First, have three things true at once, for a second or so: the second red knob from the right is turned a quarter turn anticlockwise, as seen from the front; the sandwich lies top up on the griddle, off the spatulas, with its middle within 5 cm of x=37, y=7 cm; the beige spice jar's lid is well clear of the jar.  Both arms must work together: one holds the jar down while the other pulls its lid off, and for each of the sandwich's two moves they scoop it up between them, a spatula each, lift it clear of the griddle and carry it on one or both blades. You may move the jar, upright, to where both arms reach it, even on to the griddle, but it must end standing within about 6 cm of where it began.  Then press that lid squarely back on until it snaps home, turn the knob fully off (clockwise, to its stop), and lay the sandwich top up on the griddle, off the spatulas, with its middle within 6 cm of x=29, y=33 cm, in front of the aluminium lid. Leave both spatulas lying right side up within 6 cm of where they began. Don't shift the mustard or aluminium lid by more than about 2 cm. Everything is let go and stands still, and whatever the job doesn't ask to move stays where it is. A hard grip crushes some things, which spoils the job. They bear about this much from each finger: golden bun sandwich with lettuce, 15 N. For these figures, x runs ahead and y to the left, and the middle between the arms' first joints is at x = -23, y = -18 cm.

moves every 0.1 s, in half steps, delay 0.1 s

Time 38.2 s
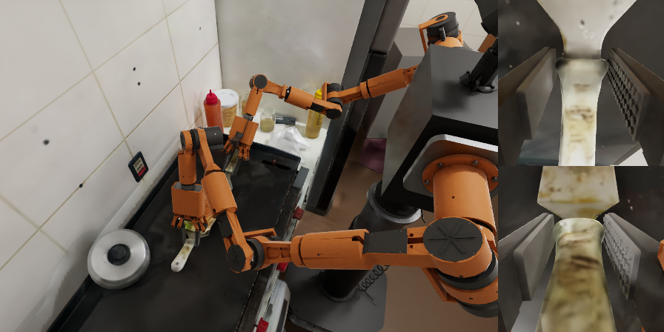C550 R481704414467571438412501548034e579675470 L455704346494593463599500483035e498649314

R476504492 L475504490
R476504492 L475506490
R478510491 L478510491
R482514492 L481514494
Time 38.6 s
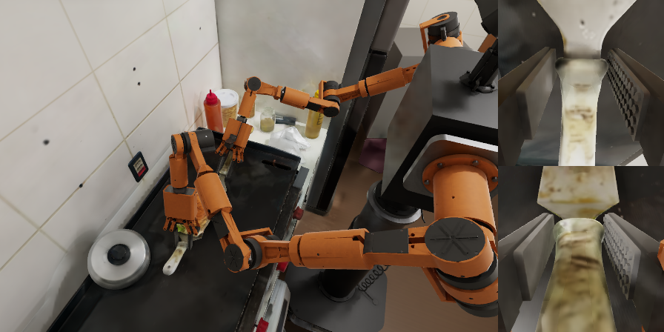C550 R475706412467571438412501548034e575672469 L450706344494593463599500483035e497647314

R490520495 L488520496
R495524498 L495524498
R497524499 L500522500
R499524498 L500520500
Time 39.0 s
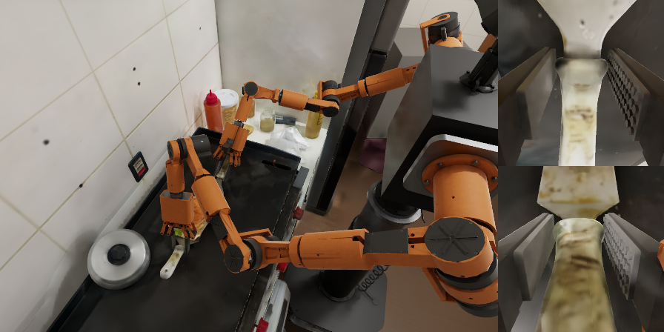C550 R473711412467571438412501547034e575671468 L447711343494593463599500484035e497648313

R500522500 L500518500496500501490
R500522500 L500516500
R500516506 L498506494494500500490
R503510514 L498500488490500502490
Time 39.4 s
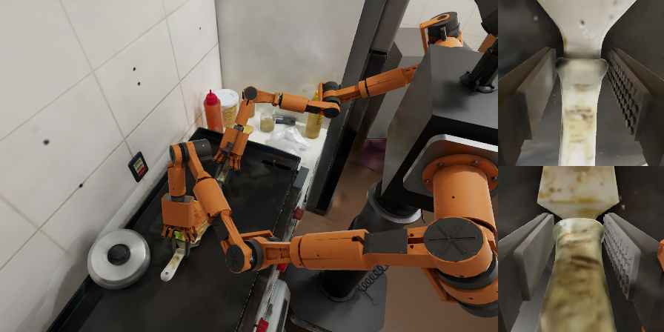C550 R473714411467571438412500547034e576672468 L447713342494592460599500483035e497649314

R504502522502500499490 L496492484490500502490
R505498526504500499490 L496488478490500502490
R504498522 L495490474492500501490
R502498516504500499490 L497492474494500500490
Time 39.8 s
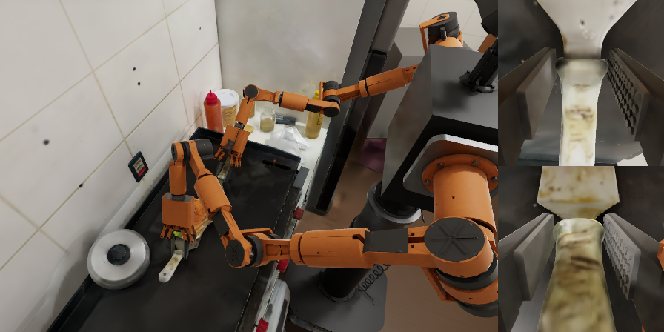C550 R474715416467572439412500547034e576672470 L446712339492589454599500483035e497648315

R502500510 L497496474
R500500504 L494498472
R501502504 L494500472
R501502504 L496500472
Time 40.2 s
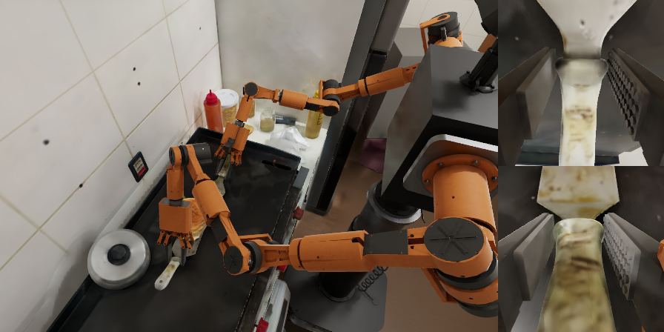C550 R474714417468573439412500547034e576672470 L445711334492588453599500483035e497648312

R501502504 L496500472
R501500504 L497500474
R503502507 L497502474
R504502509498500501490 L497504474503498501490
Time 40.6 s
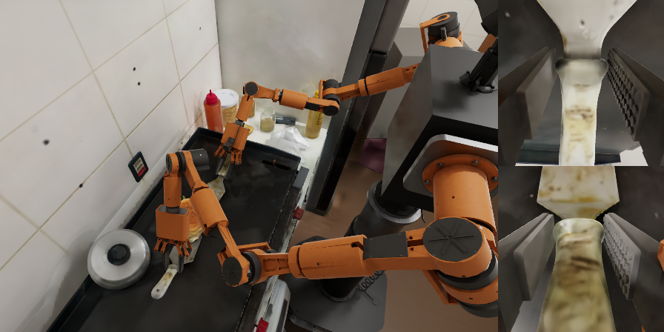C550 R474714418467573440412500547034e576672471 L444711328492588453599500483035e496650305

R508504516496500501490 L499506475506498500490
R510508522494500502490 L501510474508498499490
R511508524494500502490 L499510475508496499490
R513508523494500502490 L500510477508496499490
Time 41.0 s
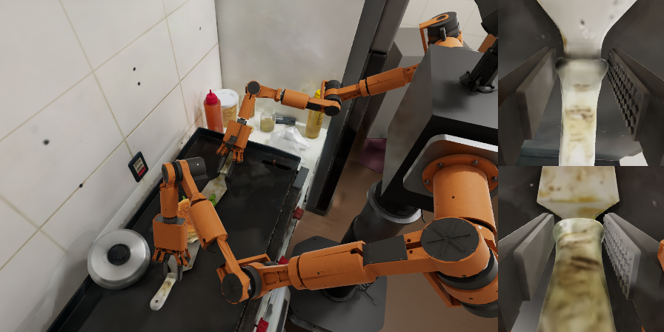C550 R475715422466570437412500547034e578674473 L444712323493590457599500485035e496652299

R513508523495500504490 L502510478510498498490
R511508524495500504490 L502512478510498498490
R511508524494500502490 L502512478508496499490
R513508523494500502490 L503512480508496499490
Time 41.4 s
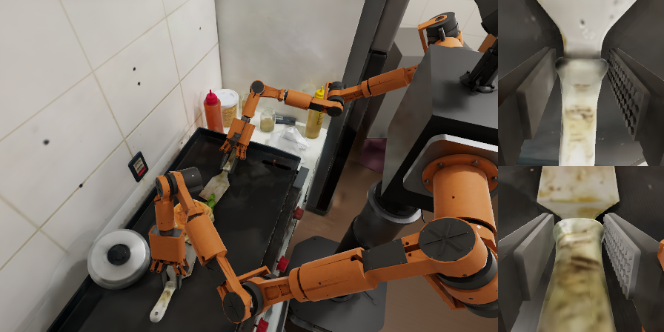C550 R478716426465567435412500547034e582678476 L444714318494593463599501487035e497654291

R513508523494500502490 L501512480510496498490
R511508524494500502490 L500510478510498498490
R511508524493500503490 L502510478508498499490
R511508524493502503490 L503512480508496499490
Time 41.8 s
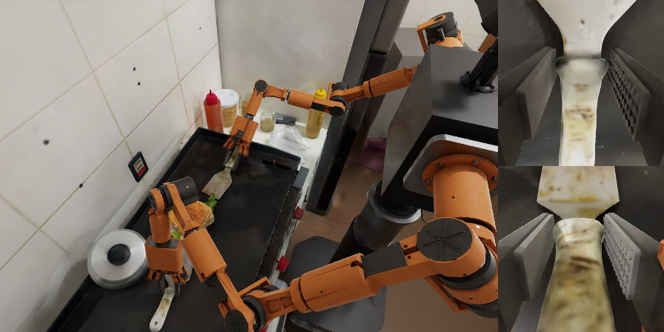C550 R480718431463563431412499547034e585680479 L444716314495595470599501489035e498655285

R507506514498502501517 L502508489504498499515
R503502503500500500517 L501502497502500499515
R501502502500500500516 L500500500500500500514
R501502502500500500506 L499500498500500500505
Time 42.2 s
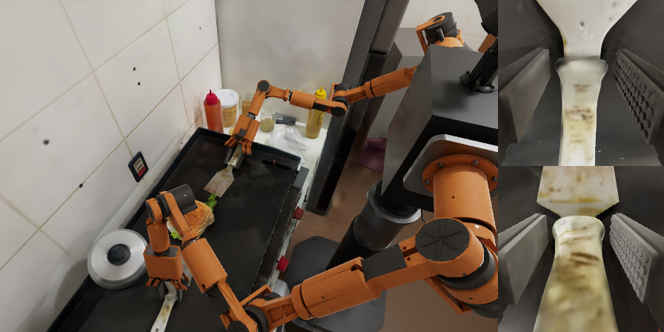C550 R481719434462561430412500548049e588681480 L444717311497596472600501490048e499656281

hold
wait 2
R504492505 L500490500
R505482509 L500478500
R506480511 L498474501
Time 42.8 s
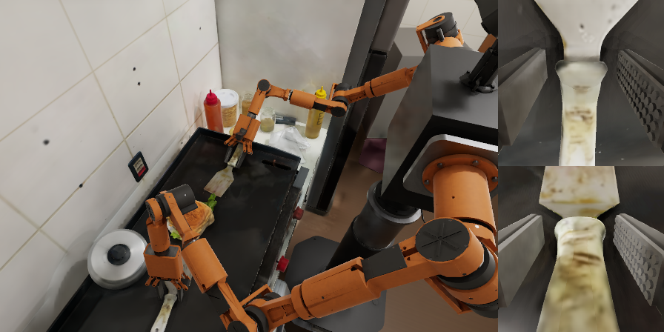C550 R482717435462561430412500547049e588681481 L445716311497596473599501490048e499656281

R507480512 L499474498
R505480513500500500506 L500474500500500500506
R505478513500500500506 L500474500500500500506
R507478512500500500509 L499474498500500500509
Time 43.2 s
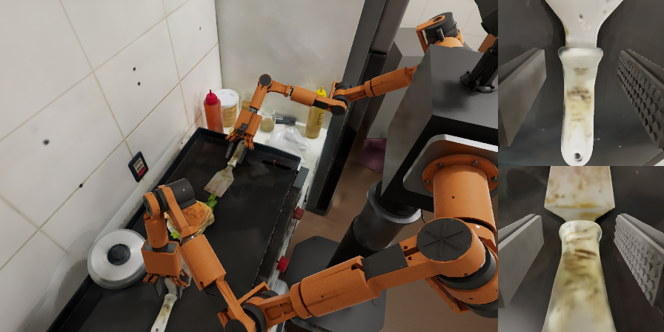C550 R483713437462561430412500547051e588681482 L445711311497596473599501490051e498654281

R507480512500500500507 L499472498500500500506
R507480512500500500511 L499472498500500500510
R507478512500500500509 L500474500500500500508
R505480513500500500513 L500474500500500500513
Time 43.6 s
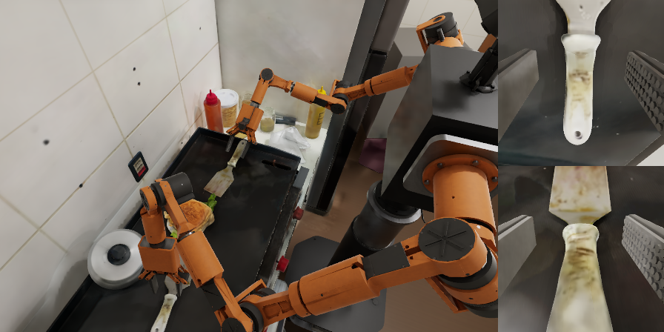C550 R485709439463561430412500547061e588681484 L445705311497596473599500490061e497652282

R505480513500500500510 L499474498500500500510
R503488507500500500507 L500486500500500500507
hold
hold
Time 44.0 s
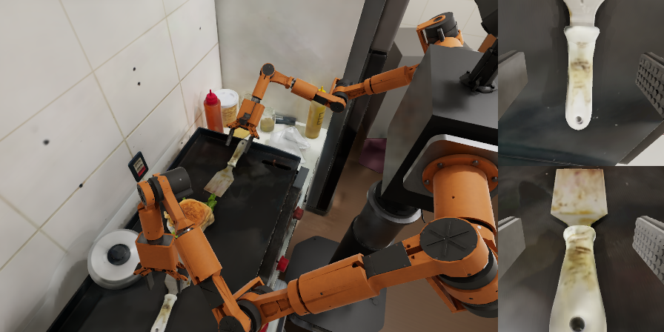C550 R485705441462561430412500547071e588680486 L445701311497596473599501490071e496650282

hold
R503500501502502499500e502502495
R507498506504510494500e507508485
R511494517507522489500e512516470
R514492533507536485500e518522457
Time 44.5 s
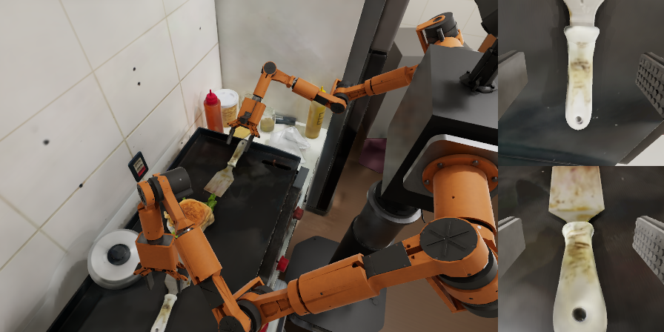C550 R486704443460564434415502553071e589681484 L445701311497596473599501490071e496650282

R518492553506548483500e523526449
R524494574504556482500e526524445
R532498586499562481500e525522448
R537500589497560482500e526518454
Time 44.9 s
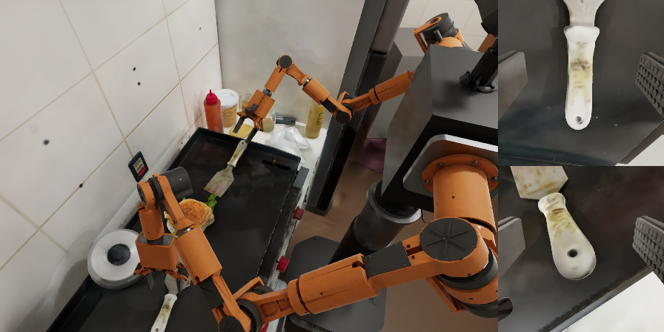C550 R491702459446573457448511585071e594687473 L445701311497596473599501490071e496650282

R537504576497550486500e518512463
R526502548499532492500e512508476
R513502519499512496500e505504492
R504500505
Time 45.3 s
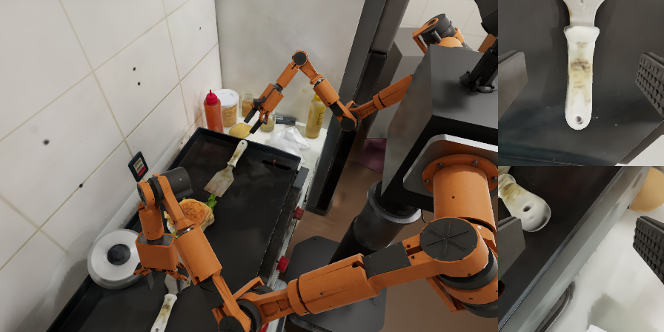C550 R497703470442576470471515594071e597689467 L445701311497596473599501490071e496650282

hold
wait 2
R501510519501510497500e506504498
R504536567502532495500e523514493
R515566627504558492500e544524488
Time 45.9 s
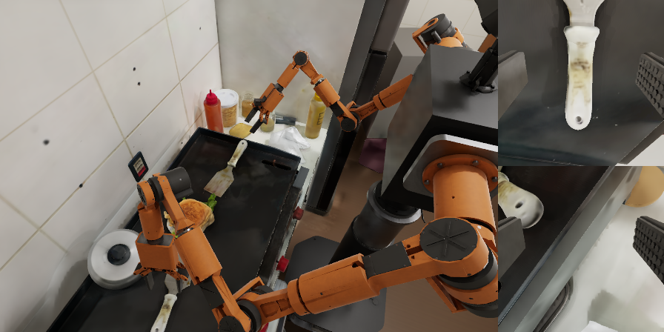C550 R497706476441577477482516597071e600691466 L445701311497596473599501490071e496650282

R542586674507578491500e562532483
R576590702512586493500e574534481
R605578706518584496500e578532479
R619558686520574497500e570524482
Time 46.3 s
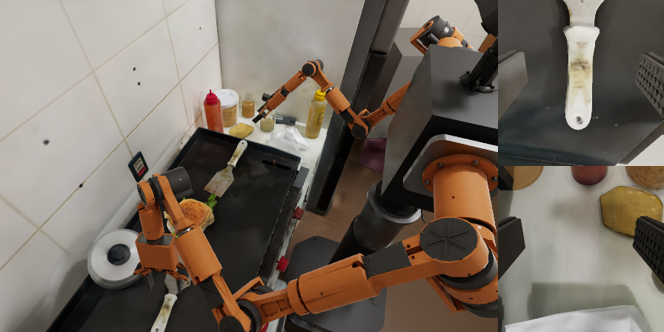C550 R509722512442580515537509592071e611696463 L445701311497596473599501490071e496650282

R608536645519556499500e556518485
R570518585513532500500e534510489
R528508530504510500500e514504497
R506502504
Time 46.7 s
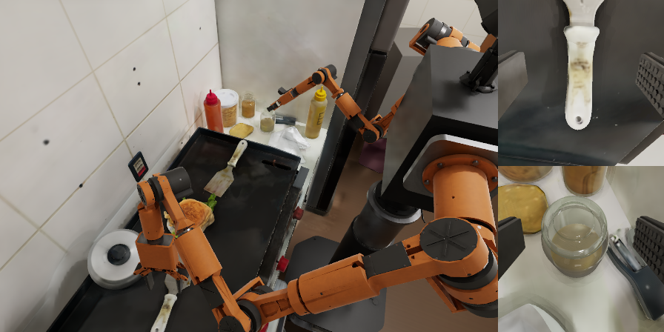C550 R527729538453577543567500574071e621699460 L445701311497596473599501490071e496650282

hold
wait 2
R494508502
R489518504
R487522505
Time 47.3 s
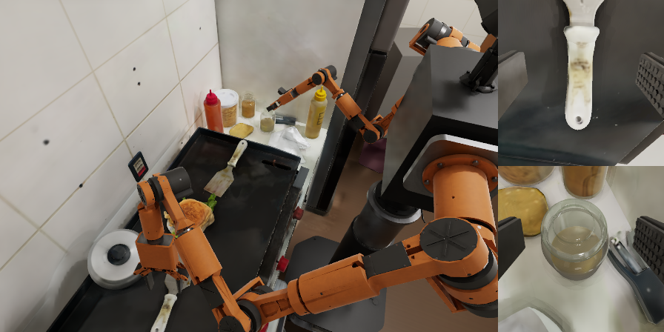C550 R526730538452576543567500574071e622699460 L445701311497596473599501490071e496650282

R487520505
R488520507
R488520509
R487518511
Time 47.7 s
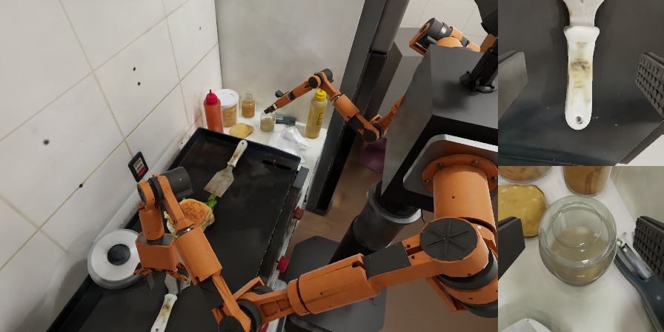C550 R523735540452577543567500574071e621699461 L445701311497596473599501490071e496650282

R487518511
R491516510
R492514507
R495506504
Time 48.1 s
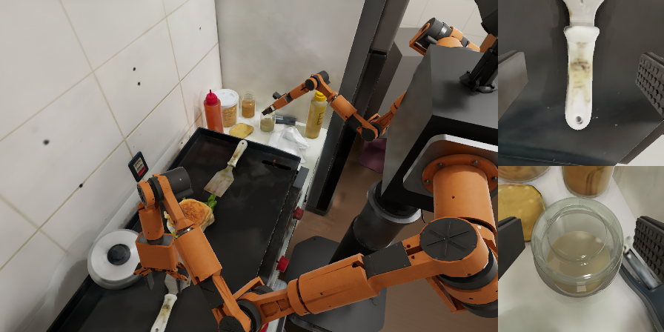C550 R521738542452577543567500574071e620699462 L445701311497596473599501490071e496650282

hold
R500500500500500500460
R500500500500500500460
R500500500500500500460
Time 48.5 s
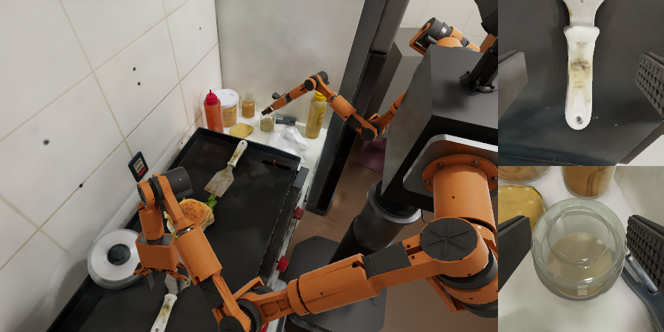C550 R521738542452576543567500574063e620699463 L445701311497596473599501490071e496650282

R500500500500500500460
R500500500500500500460
R500490500
R501482502
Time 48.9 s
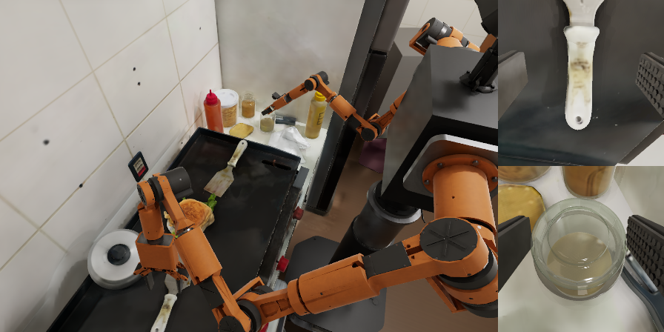C550 R521738542452577543567500574063e620699463 L445701311497596473599501490071e496650282

R498476501
R498474501
R498474501
R500476500
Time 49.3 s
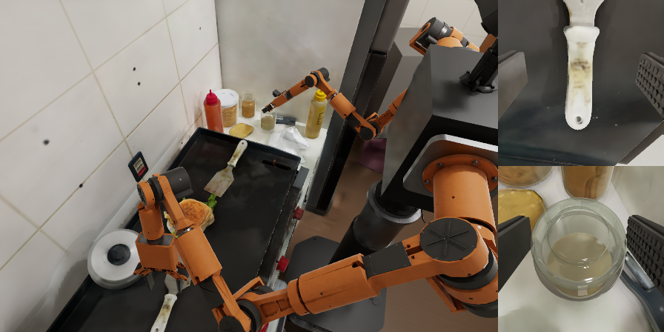C550 R521734542453577543567500574063e618698463 L445701311497596473599501490071e496650282

R500476500
R498476501
R498476501
R498476501
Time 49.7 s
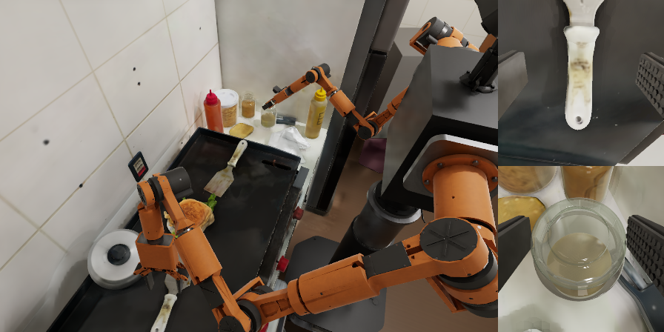C550 R521729542453577543567500574063e617698464 L445701311497596473599501490071e496650282

R500486500
R500496500
hold
hold
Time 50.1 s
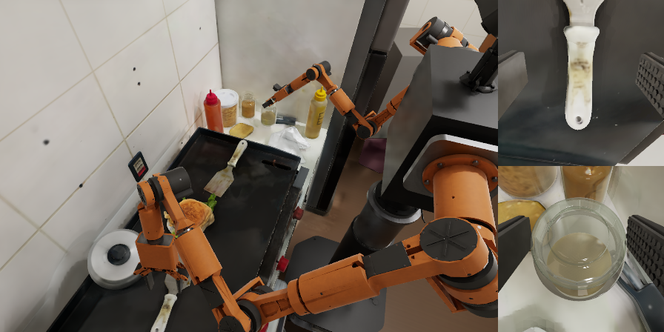C550 R522727542453577543567500574063e614697464 L445701311497596473599501490071e496650282

hold
R494492496499498498490e492496501
R481470484499494498490e474490503
R466444466497486499490e455482504
R454420447495478498490e436472505
R451400433493474498490e422462508
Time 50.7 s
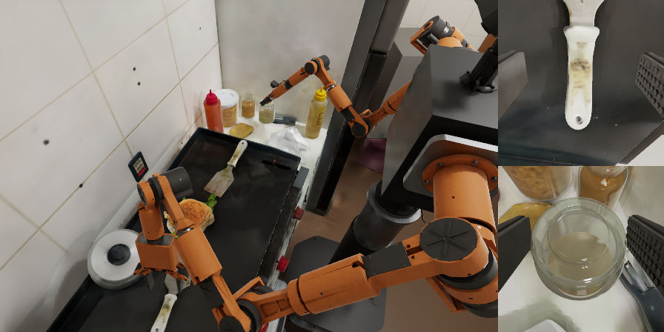C550 R517719537451579538561500579063e608694465 L445701311497596473599501490071e496650282

R454386423493470498490e417454507
R460380417496468500490e415448506
R468380416498468501490e420444504
R480388418498468501490e429444503
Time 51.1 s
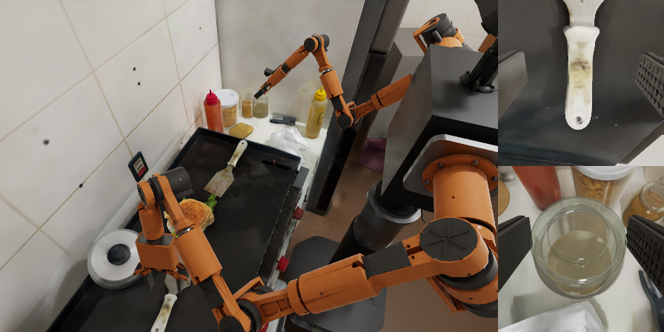C550 R508695520446581522541503591063e592685466 L445701311497596473599501490071e496650282

R490404429500472500490e439448503
R497428446500478500490e456460502
R498458467500486500490e475476501
R498484488e492492501
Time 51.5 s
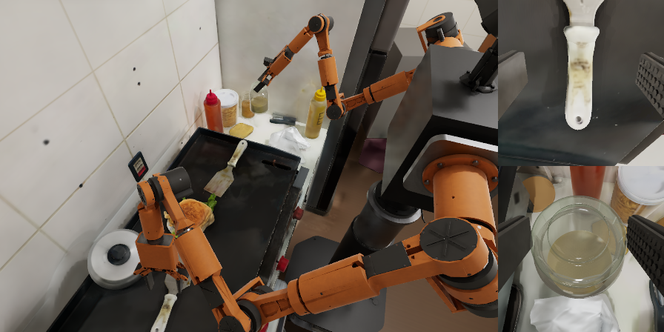C550 R507677506443581511523503597063e580675467 L445701311497596473599501490071e496650282

hold
hold
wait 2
R492496495501498502490e500500500
R463484475504494505490e498498505
